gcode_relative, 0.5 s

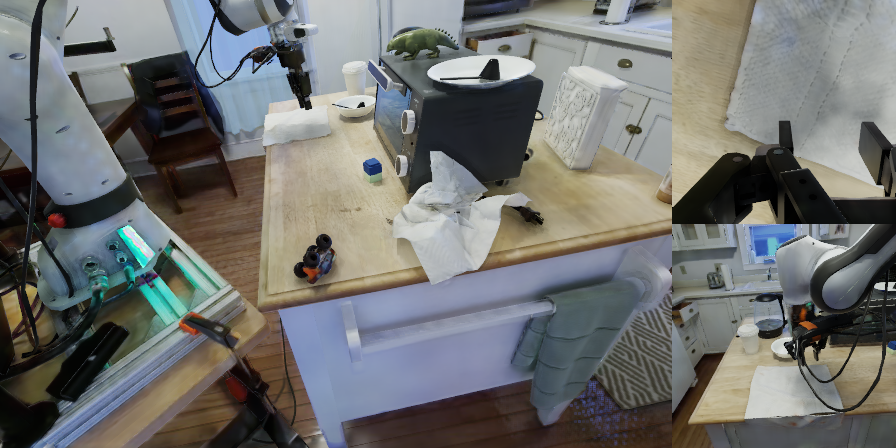R 597 144 78, 1 -16 -99, 34 93 -15, 46. Camera -32 -646 390, 52 60 -61, 69 -71 -11

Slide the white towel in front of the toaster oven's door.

G91 G1 X-65.9 Y-8.0 Z-25.6 A4.3 B0.1 C-7.7 S49.7
